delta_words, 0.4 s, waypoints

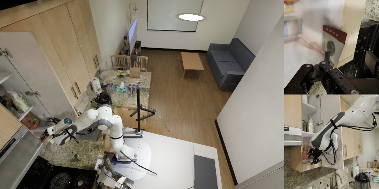R -883 1179 650, -75 65 -6, 66 75 -1, 64. Camera 1858, 0 69 72, 100 0 0

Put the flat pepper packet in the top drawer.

R left 31 down 7 tipaway 4 cw 5 tipleft 7 open 1
